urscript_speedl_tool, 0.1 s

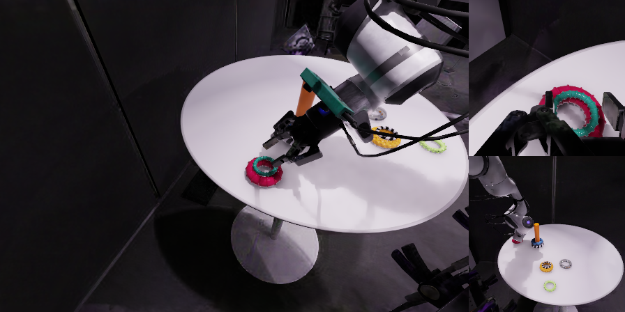R 91 387 371, -77 60 -19, -28 -5 96, 56. Camera 464, 1 73 69, 100 -1 0

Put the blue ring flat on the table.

speedl(in_tool([-0.110, -0.065, -0.109, 0.03, -0.45, -0.58]), a=5)
rq_move(149)
